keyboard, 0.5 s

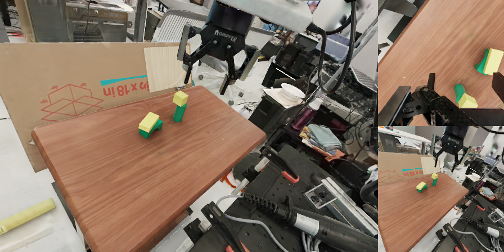R 84 171 341, -1 100 -6, -100 0 6, 74. Camera 358, 19 63 75, 96 -29 0

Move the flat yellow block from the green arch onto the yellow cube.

> a32 f46 w17 i2 e9 x5
